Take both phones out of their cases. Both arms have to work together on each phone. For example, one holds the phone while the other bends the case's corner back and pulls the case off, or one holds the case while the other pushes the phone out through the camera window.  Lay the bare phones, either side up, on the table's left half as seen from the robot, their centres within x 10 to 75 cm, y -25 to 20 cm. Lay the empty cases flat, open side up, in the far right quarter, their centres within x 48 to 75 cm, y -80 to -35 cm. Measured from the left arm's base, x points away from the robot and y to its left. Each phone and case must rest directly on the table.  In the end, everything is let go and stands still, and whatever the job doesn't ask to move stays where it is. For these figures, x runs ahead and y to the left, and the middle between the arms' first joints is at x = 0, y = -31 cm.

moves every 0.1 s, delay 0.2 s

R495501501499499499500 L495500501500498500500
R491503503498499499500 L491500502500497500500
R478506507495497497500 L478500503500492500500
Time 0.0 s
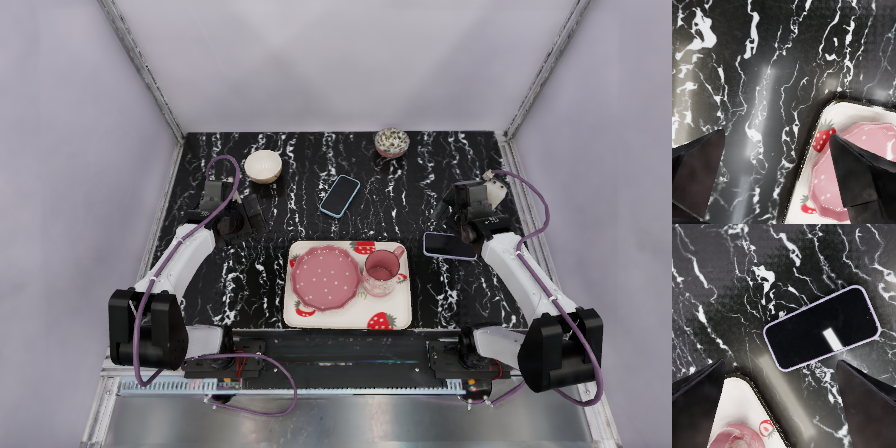C560 R574709373520572566584523450088 L440718369511584553593473523088

R467506511493496494500 L466500504500487500500
R450503518493496490500 L461500504500486500500
R440501523494497487500 L463500502500486500500
R431500526497499484500 L475500501500491500500
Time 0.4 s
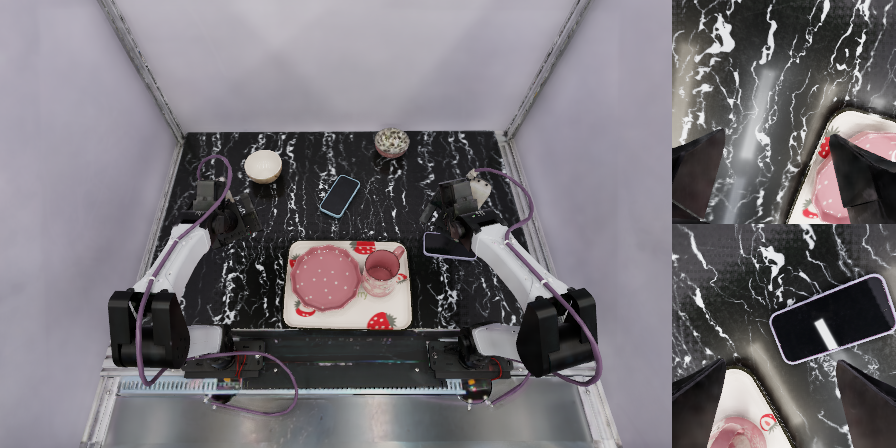C560 R566713375518577561588516455088 L434718370507584554591473531088

R428501526500500482500 L485500500500494500500
R427500527505503481500 L493500500
R426499527509504482500 L496500500
R427499528514506483500 L496500500
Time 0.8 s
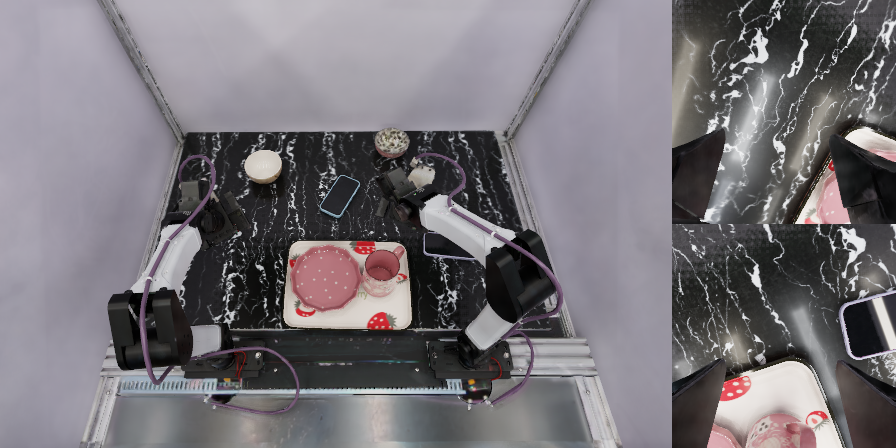C560 R540716383521578559593502464088 L427718370502584554588473539088

R427499527518507485500 L497500500
R435499525521508487500 L497500500
R441499524523508489500 L497500500
R458498520522509491500
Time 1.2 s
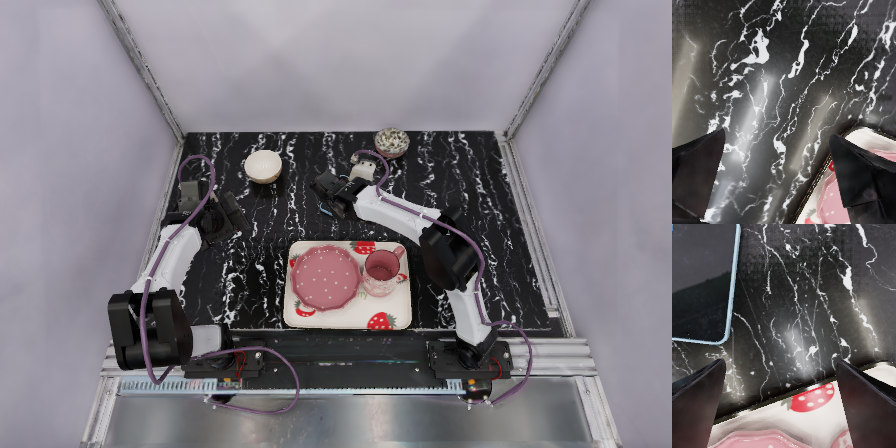C560 R510720391529569567594494466088 L426718370502584554588473540088

R471497518520509493500
R488499512516508494500
R497501509513507495500
R504500504509505495500
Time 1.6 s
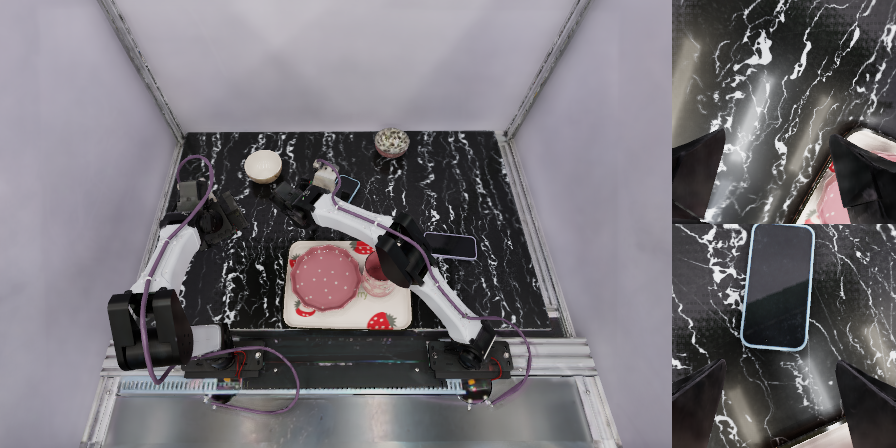C560 R491724397533556576592498461088 L426718370501584554587473540088

R504499503508504496500
R503495502507503497500
R503493501506502497500
R503494500505502497500
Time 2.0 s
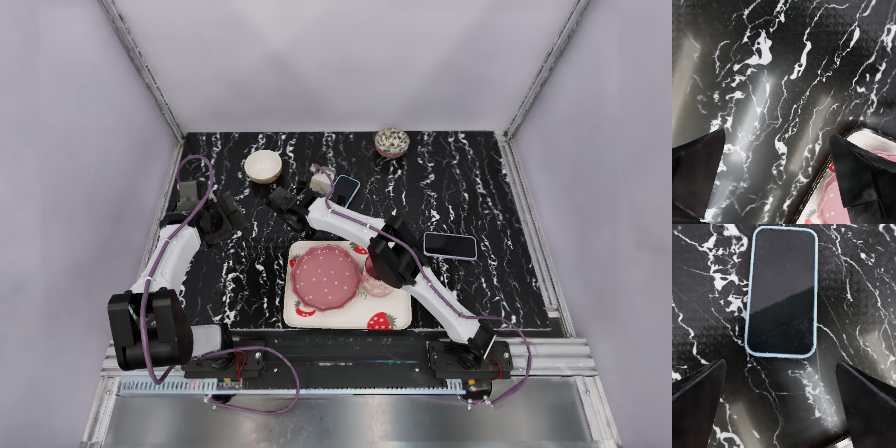C560 R490727399537551577591498458088 L426718370501584554587473540088

R503494500505502496500
R503494500505502497500
R503494500505502496500
R503495500504501497500
R503497500502501497500
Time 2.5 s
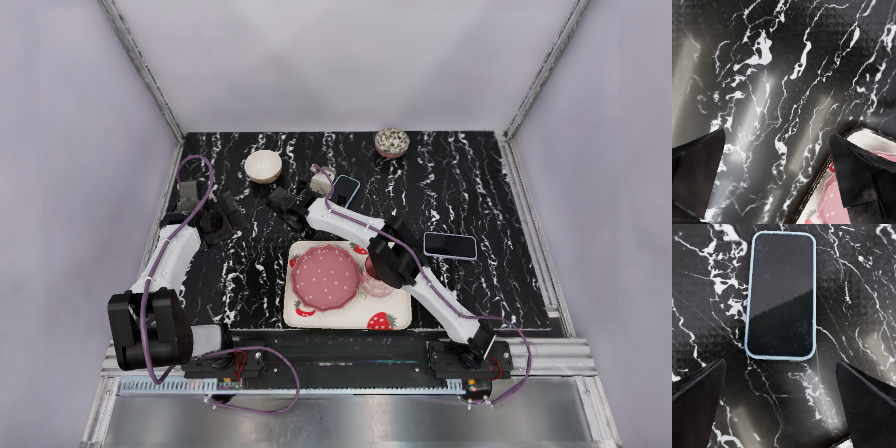C560 R491727399538550578590498457088 L426718370501584554587473540088

R502498500
R502499500
hold
hold
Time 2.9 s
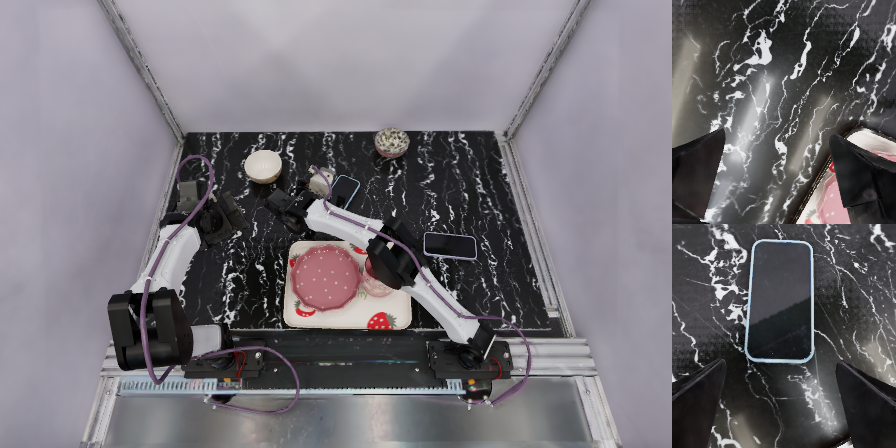C560 R491726399540546579590498456088 L426718370501584554587473540088

hold
hold
hold
hold
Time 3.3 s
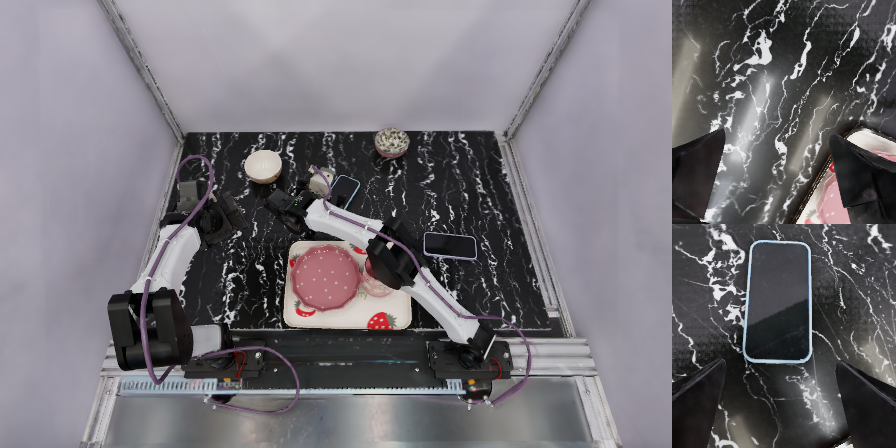C560 R491726399540546579590497456088 L426718370501584554587473540088

hold
R499505501499500501500
R499510501498500502500
R498523501495501504500
R497535502492501506500
R498542503490501506500 L502499502500500499500
R498542505490501507500 L503499503500500497500
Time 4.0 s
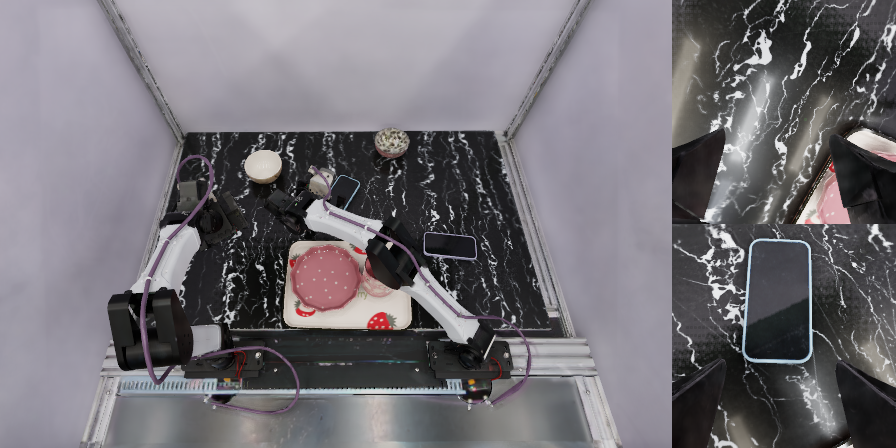C560 R491727399540547579590497456088 L426718370501584554587473540088

R503532515493502507500 L506498506501500494500
R507521525495502508500 L508497509501499491500
R510514533498501507500 L512494514502499488500
R512511535498500506500 L514491519503498486500
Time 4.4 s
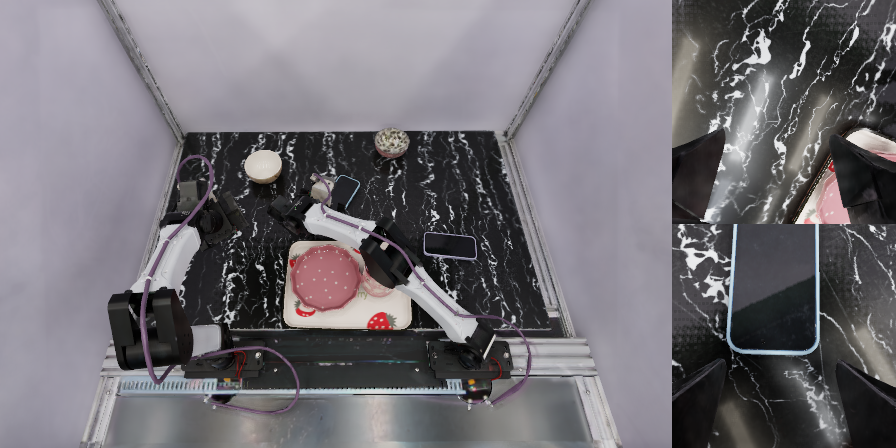C560 R492739399541553574589493455088 L426718370502584554587472541088

R510511528498499504500 L515485524505498484500
R506512520497498503500 L516480528507498483500
R500511510497497502500 L516477530507499482500
R498510505497497502500 L517477530507499482500
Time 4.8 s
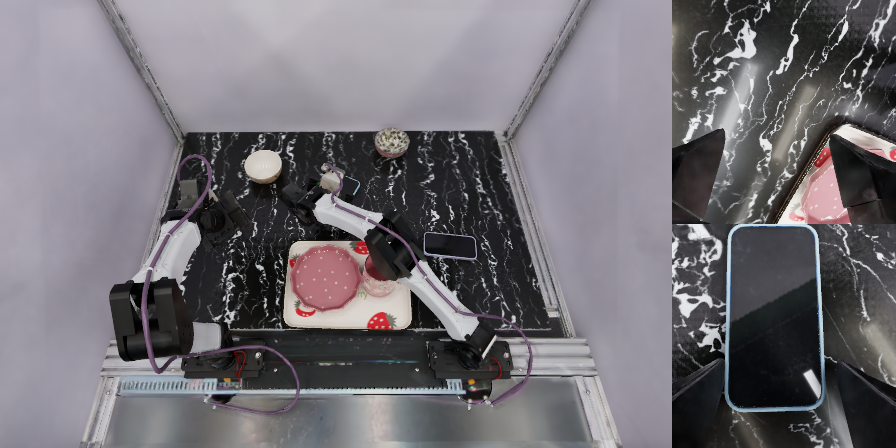C560 R496740408541554573588498452088 L429719372510584552582463543088

R498510503497497501460 L517476530506500482500
R499510502497497501460 L517476530506500482500
R499502502496496503460 L517474530506501482500
R499494501494494504460 L517474530506501482500
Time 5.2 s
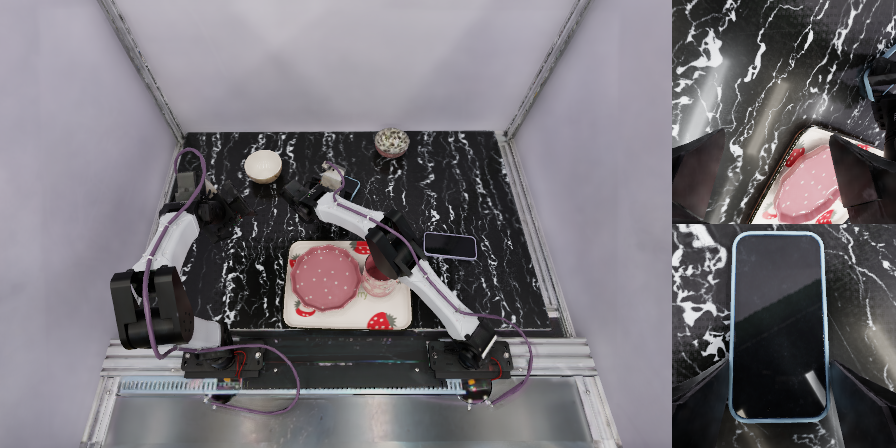C560 R496740410540555574588498453076 L433716378521581555575451543088

R498470499492490509460 L517473530506501481500
R497447496490485513460 L517472530506502481500
R496430496490477517490 L517472530506502481500
R494417497493470520490 L517471530506503482500
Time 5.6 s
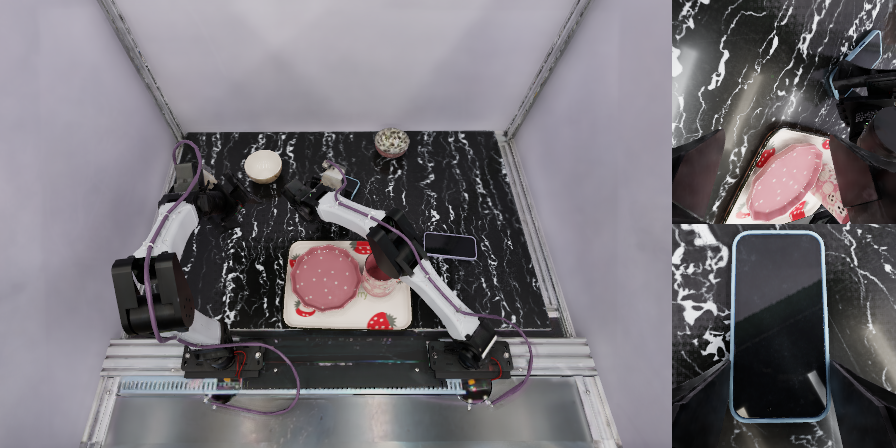C560 R497740410537557573590497456075 L437713385533576556567439543088

R490411504502464522490 L517471529506503482500
R487411510508460524490 L517470529505504482500
R483417514516456522490 L517470528505504482500
R480421515521453520490 L516469528505505482500
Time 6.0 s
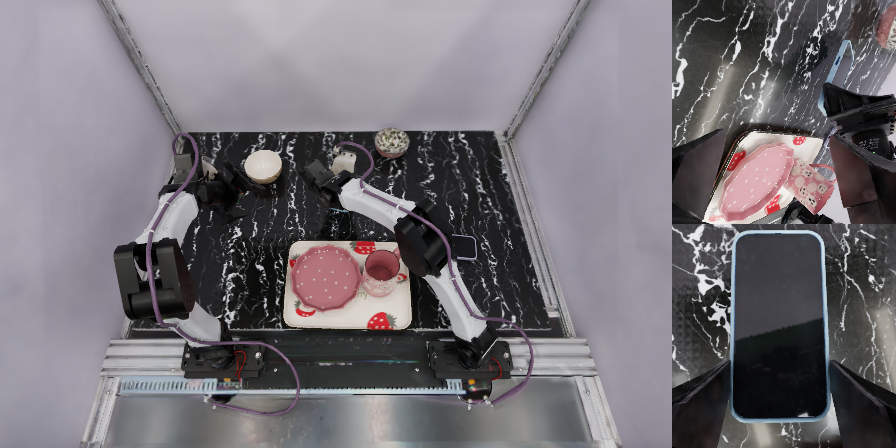C560 R500726406513572569597504478075 L441709392544569557558430541088

R476422515529451517490 L516470527505506482500
R474417515535450516490 L516470526504506482500
R473411516543449514490 L516470526504507482500
R474403516549449513490 L517470525504507482500
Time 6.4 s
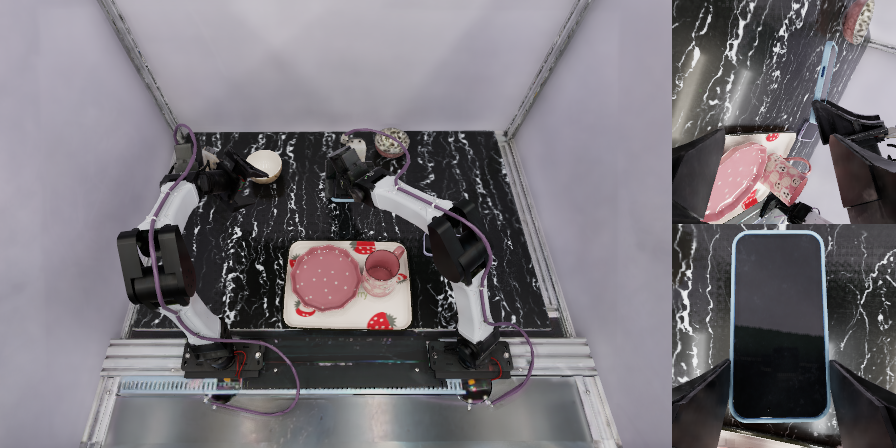C560 R501717406478568570597516516075 L444704399554562557548422539088

R475400516556450511490 L517470524504508483500
R477398513561452509490 L517470523504508483500
R479399510566453507490 L518471522504509483500
R481400505570454505490 L519472521504510483500
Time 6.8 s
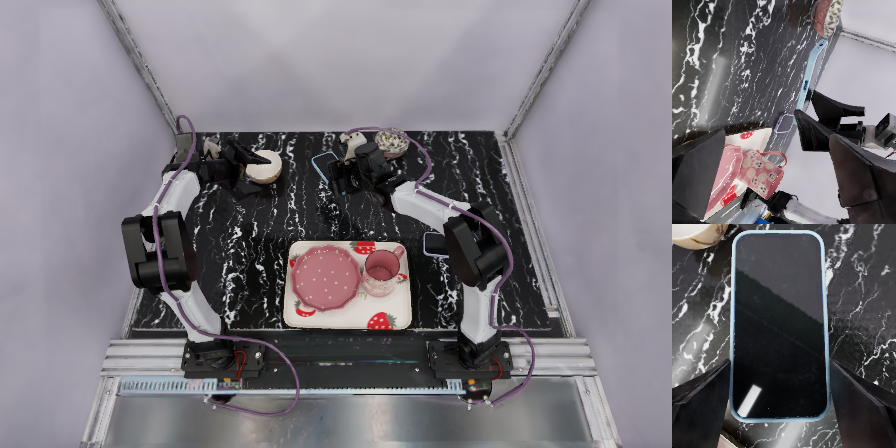C560 R499709410445549568581512557075 L447699406564553555538415537088

R484405502575456504490 L519473520503511483500
R487412499578458502490 L520473519503512483500
R489430495580460500490 L521473517503513484500
R492450491579463497490 L522474515503513484500
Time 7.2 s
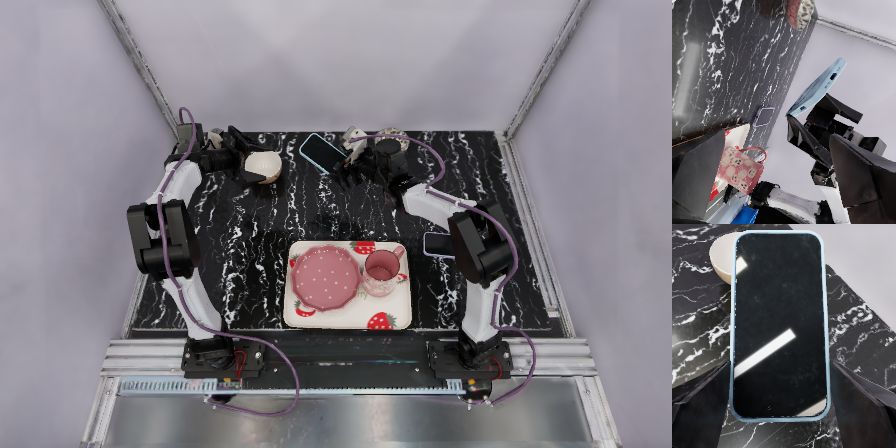C560 R496696414420519557553480582075 L450695413573544552529411535088

R495467487576467496490 L524476513503514484500
R499472484575470496490 L526477511502515484500
R500469482568474499490 L534479506502518486500
R501465482562478501490 L542480502502519487500
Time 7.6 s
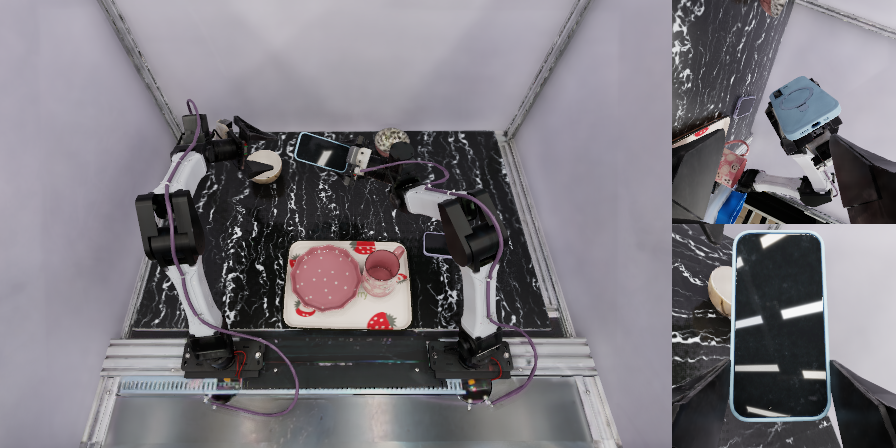C560 R495695417405497532526436572075 L454692419582534546520408533088

R502460483549484502490 L552482493502521489500
R502460484539488503490 L558484486501521490500
R502463487528492503490 L554486483501519492500
R503466491522495503490 L546487482501517493500
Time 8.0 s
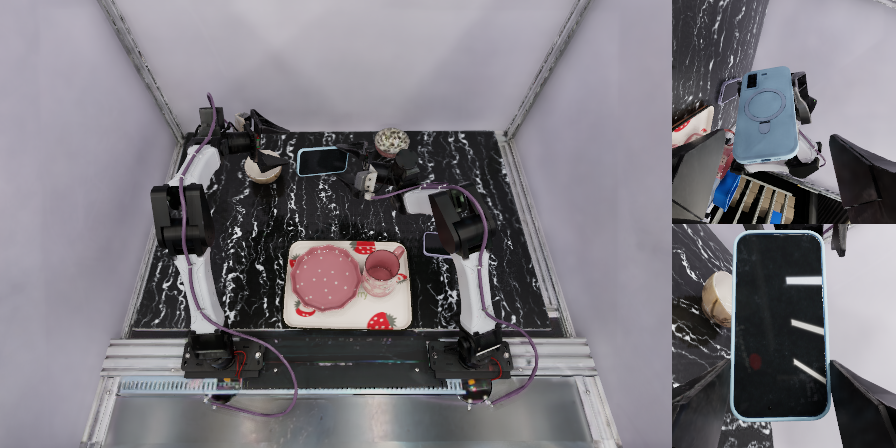C560 R495697415401490511514412545075 L466690421590526534516406530088

R503472493517496503490 L531488486502512495500
R504475495514497503490 L521488490502509496500
R504475496513498503490 L510489495502506496500
R504478497512499503490 L506490497502505496500
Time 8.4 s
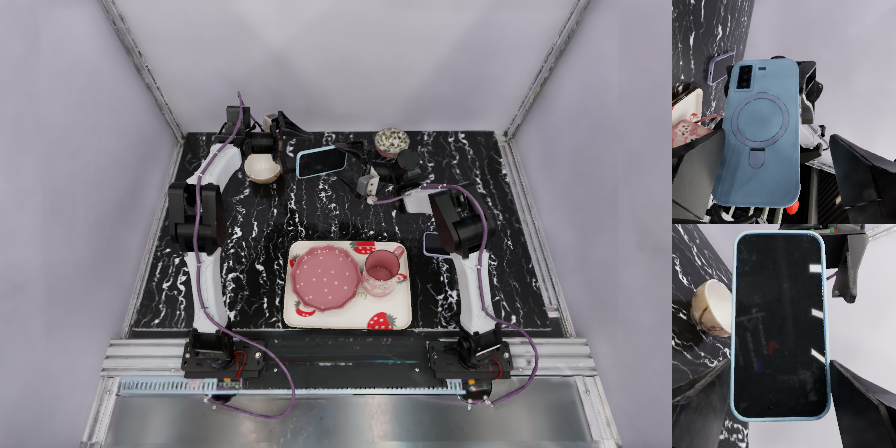C560 R494694413401488505513407535075 L480689416595523521517406529088

R503483497509499502490 L504490497502505496500
R501488497505500501490 L504491498502504497500
R500492499 L503491498502504497500
R500495500 L503491498502504497500
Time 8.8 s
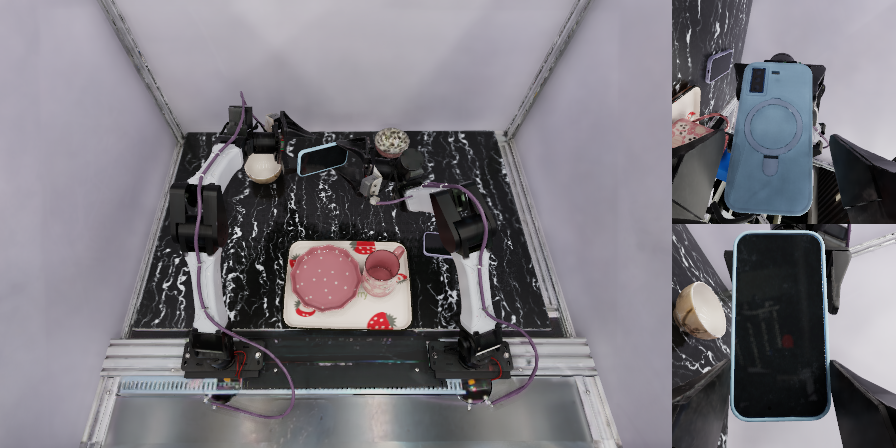C560 R495690412401486503514405527075 L481689416595523520516406529088

R500495500 L502492498502504497500
R500495500 L502495498501503498500
R500495500 L501498498
R500496500
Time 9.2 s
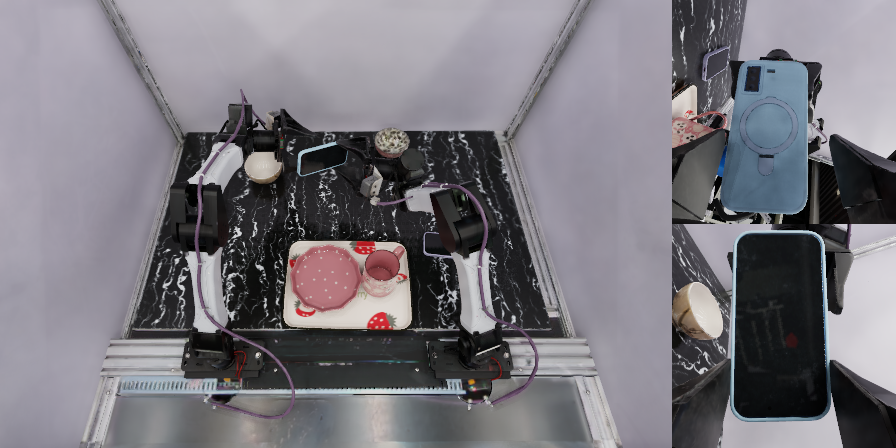C560 R495689412401486502514404525075 L482687416596520518515405527088

R500496500
R500496500
R500496500
hold
